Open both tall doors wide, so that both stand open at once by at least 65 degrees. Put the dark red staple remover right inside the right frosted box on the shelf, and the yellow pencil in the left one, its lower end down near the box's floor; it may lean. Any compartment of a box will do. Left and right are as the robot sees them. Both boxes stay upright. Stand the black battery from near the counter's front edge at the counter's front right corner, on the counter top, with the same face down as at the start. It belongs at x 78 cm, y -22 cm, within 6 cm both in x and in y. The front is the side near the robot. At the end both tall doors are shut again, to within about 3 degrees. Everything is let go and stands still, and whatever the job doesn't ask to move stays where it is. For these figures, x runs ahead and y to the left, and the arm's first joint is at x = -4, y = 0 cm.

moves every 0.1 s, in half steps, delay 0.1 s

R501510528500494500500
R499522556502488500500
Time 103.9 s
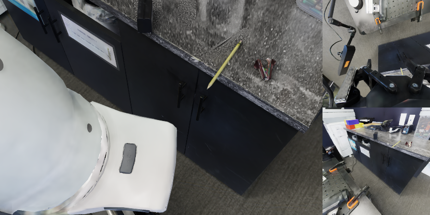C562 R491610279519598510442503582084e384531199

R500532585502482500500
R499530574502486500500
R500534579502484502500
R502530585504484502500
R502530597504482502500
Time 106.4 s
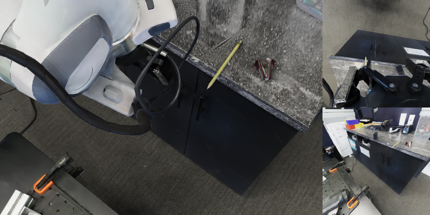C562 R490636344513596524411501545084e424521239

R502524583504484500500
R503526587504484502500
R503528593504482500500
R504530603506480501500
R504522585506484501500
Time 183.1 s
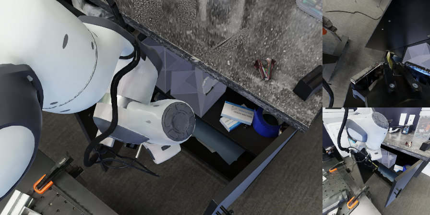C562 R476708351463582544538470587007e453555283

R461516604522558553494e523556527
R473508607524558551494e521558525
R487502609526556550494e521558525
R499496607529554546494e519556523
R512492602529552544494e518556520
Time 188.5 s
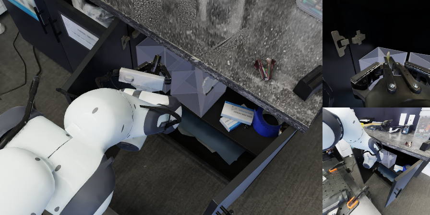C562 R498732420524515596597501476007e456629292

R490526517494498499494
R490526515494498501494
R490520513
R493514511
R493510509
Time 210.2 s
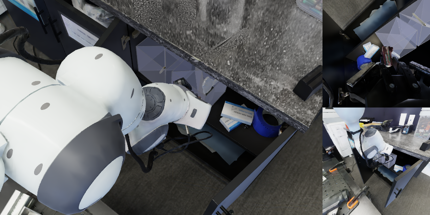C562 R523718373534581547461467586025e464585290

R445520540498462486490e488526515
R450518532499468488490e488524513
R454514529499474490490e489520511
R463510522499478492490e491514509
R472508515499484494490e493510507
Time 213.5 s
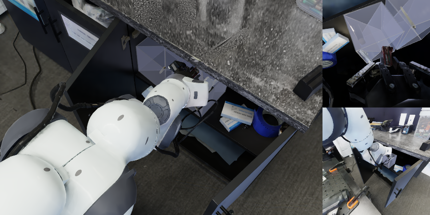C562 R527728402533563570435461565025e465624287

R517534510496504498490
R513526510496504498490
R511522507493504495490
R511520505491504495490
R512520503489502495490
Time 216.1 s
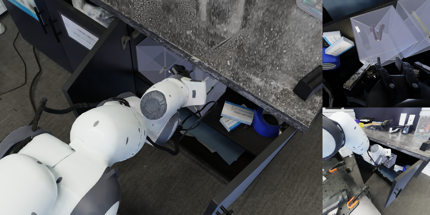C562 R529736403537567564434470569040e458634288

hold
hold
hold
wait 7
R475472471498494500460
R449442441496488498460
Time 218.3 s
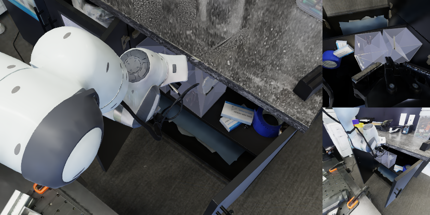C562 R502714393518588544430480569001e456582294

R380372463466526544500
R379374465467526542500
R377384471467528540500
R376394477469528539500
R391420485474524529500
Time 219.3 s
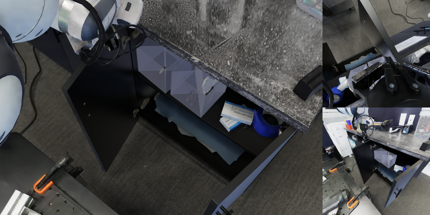C562 R460685398486598517453478586001e442558290

R446494530494510501500
R457498525494510499500
R456504533496510500500
R457510537496508498500
R468512534496508498500
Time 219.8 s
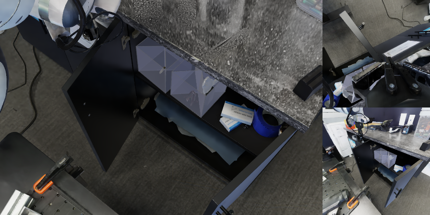C562 R446683405484597517454478586001e438560293

R481530526495508495500
R496546516495508495500
R516564504495508495500
R531574496495508493500
R539578493497508494500
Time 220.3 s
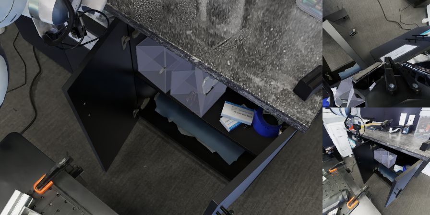C562 R439690408482597515455478586001e436565297

R541578495499508492500
R543560493501508492500
R546542489501506492500
R550522486501504492500
R554506484501504492500
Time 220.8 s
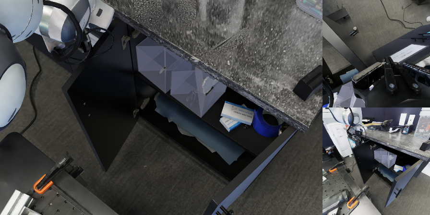C562 R441701407482597514456479588001e437572300

R557500481501504492500
R555500477501504492500
R554500468503502490500
R551500460503502490500
R553500448505504489500
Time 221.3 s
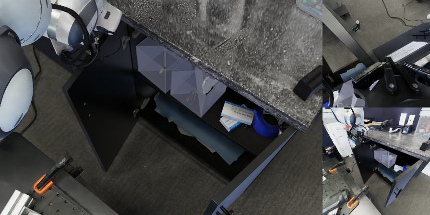C562 R447701407484597517457478587001e439571299

R556500434506504487500
R562500423506506483500
R567500413506506481500
R574502406505508478500
R578502405505508476500
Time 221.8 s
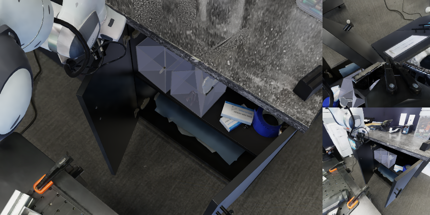C562 R453701404490596525458473586000e440568297

R582502405507508477500
R584502409507508475500
R585500414507508477500
R583502417507510477500
R582504423509510479500
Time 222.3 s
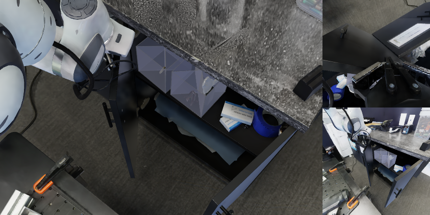C562 R465701397503594535457470585000e440565295

R581504429511510479500
R582504437510510481500
R585504448512510481500
R585504462514510484500
R587504478516508482500
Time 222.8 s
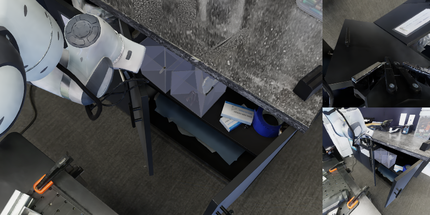C562 R478702392514590542458467584000e441566295

R588502491516500482500
R589502499517494478500
R590500509515486476500
R591500517515482474500
R586502523514478471500
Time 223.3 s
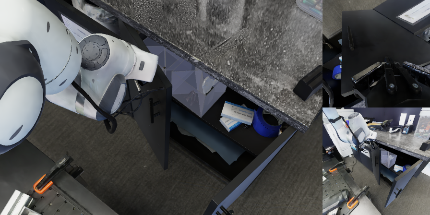C562 R489703393522584550450465579000e445571297

R581500526514478471500
R574498521511482475500
R568496522509482475500
R560496519507482477500
R552494518505484478500
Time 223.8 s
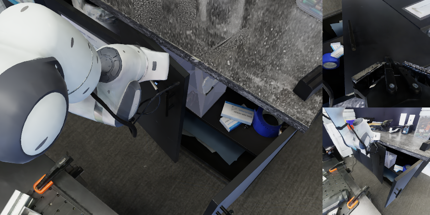C562 R498704397526578557436470570000e449578298

R541494513504486482500
R533494510504486484500
R527496507502484484500
R527496507502484484500
R527498507502484484500
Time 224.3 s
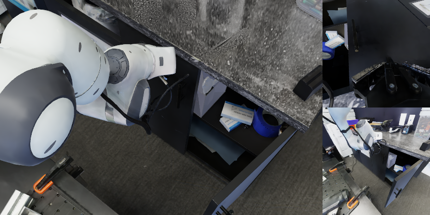C562 R502704400528575559427476564000e450582298

R524496503501488488500
R518496498503492492500
R515496496503496494500
R513496494
R513494492
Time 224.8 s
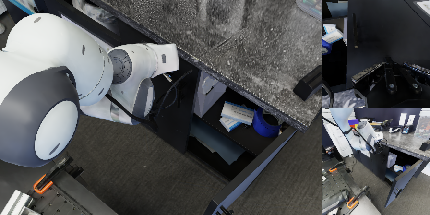C562 R503705401529575560424479561000e450584299

R511494491
R509496491
R507498493
R505496495
R500496496
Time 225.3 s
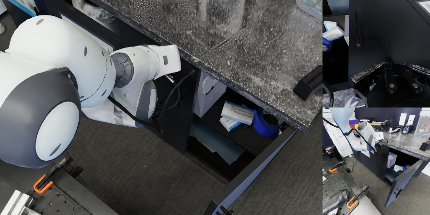C562 R505705401529573561422481560000e450585299

R500496498
R500496498
R500496498
R500496498
R500496498
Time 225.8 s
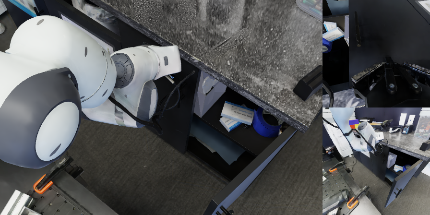C562 R505704401529573561423480561000e450584299

R500496498
R500496498
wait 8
R489494471490500501500
R479490441482500502500
R468488414471500503500
R465492421473500505500
R478488413467496504500
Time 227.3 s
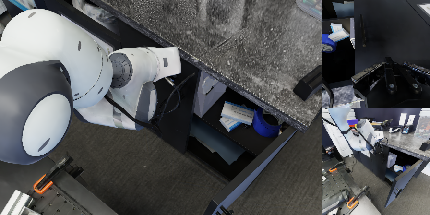C562 R504702394530577556423484562000e449578297

R495488409466494502500
R512486401462490499500
R530484403462486499500
R542482406464482500500
R551480414466480500500
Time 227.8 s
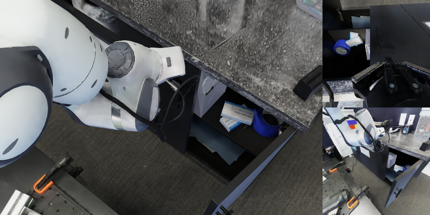C562 R509699378529586541421497562000e450566292

R536486438474484501500
R533486444474484501500
R531488447472482501500
R533488442470480500500
R528488455476482501500
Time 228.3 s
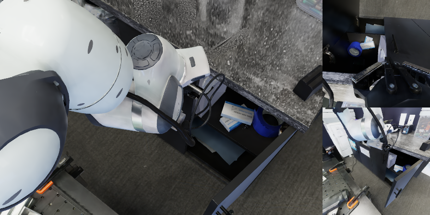C562 R520695365528592528417509555000e456559283

R536484454476482501500
R540484451476480501500
R547482445474478501500
R539484460478482499500
R543482459480482500500
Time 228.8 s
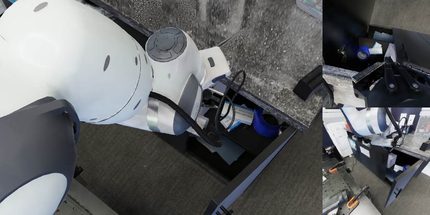C562 R529692353527595517413517546000e460555276

R544482457478482501500
R550480452476480501500
R541482465482482502500
R545480461484482502500
R544482455483480504500
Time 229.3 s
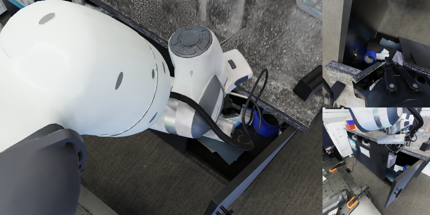C562 R538688343528596508410523538000e463552271

R551480448481478504500
R541482461483482504500
R545484461485484504500
R547486459487484505500
R554486452487482505500
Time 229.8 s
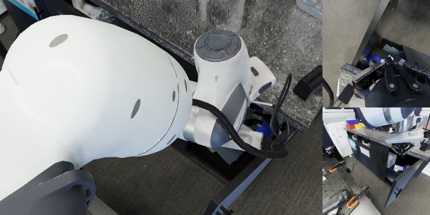C562 R547685331527596501407526528000e466550266

R545490463491486505500
R549494462493488505500
R553498462495490505500
R560500457495492505500
R550502472497494506500
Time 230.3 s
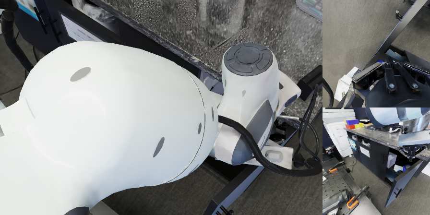C562 R557683320527596497406527523000e469550261

R552508470499494506500
R556514471501494506500
R558518473501494506500
R551536482501496506500
R543554493503496506500
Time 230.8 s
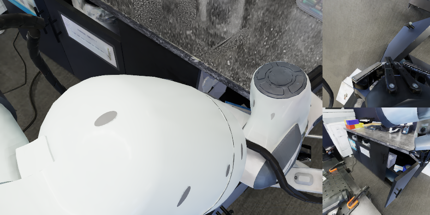C562 R567681308528596496406528522000e472551257

R525576513503496506500
R513588526503494506500
R508594533505494505500
R508596535505494505500
R506582537504496502500
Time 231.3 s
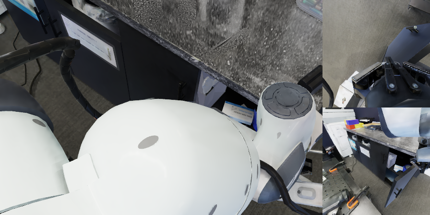C562 R567693307525597496406525522000e476557258

R505566539
R503546543504496498500
R499530544
R495522542
R491518539
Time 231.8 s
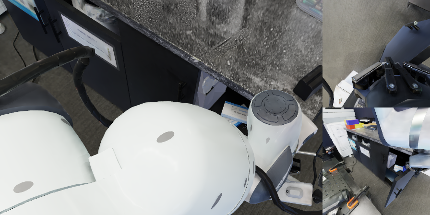C562 R565699311525597497405525521000e478561260

R485520537504498497500
R480520536506498497500
R467520536509496495500
R457520537511494495500
R447516540513494495500
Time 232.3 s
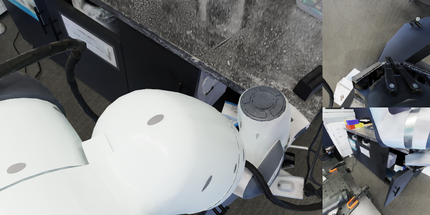C562 R563699315528596501406528521000e476561263

R439514541515492496500
R434508544517492496500
R432504546517492496500
R431504550516492498500
R435504553516492498500
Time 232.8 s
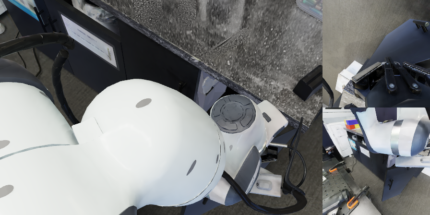C562 R555701322532594512407529521000e474560266

R438504559516492498500
R444504562517492496500
R451504569517492496500
R455506573517492496500
R464510580517490494500
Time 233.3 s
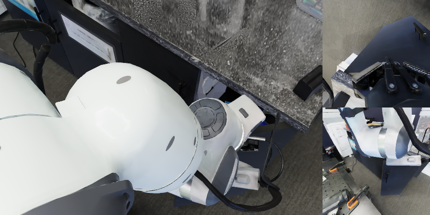C562 R546700331534591523407530521000e470560271

R470516583519490494500
R479522586519492492500
R485526587521496494500
R497530590523504495500
R507530594525510497500
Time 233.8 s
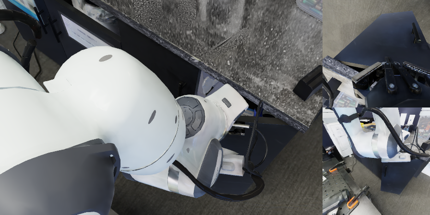C562 R540699343536587534407530522000e467563277

R516530597527516497500
R520530599528520499500
R525530596530524502500
R526532588530524502500
R523528577526518501500
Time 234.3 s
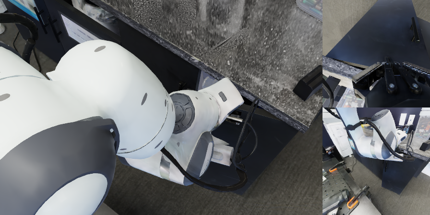C562 R542700354541581541411524539000e466569282

R524526571524518501500
R524526567524518503500
R521524561522518505500
R518524555518514504500
R516524548518514504500
